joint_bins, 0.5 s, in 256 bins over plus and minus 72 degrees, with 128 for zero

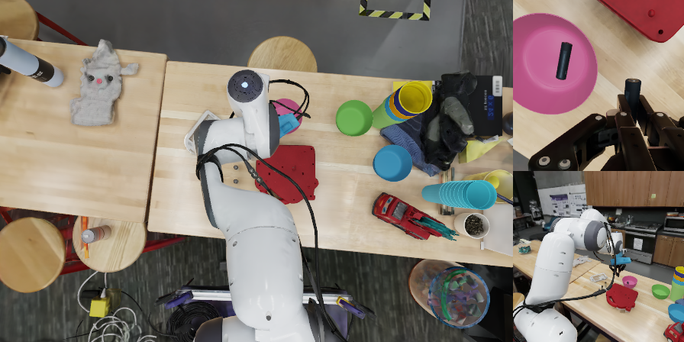R joints -4 26 7 -104 -7 131 -27, 651 21 98, 2 -4 -100, -56 83 -4, 14. Camera 449 -3 963, 6 3 -100, -1 -100 -3

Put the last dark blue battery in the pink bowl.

120 141 123 140 130 130 129 0
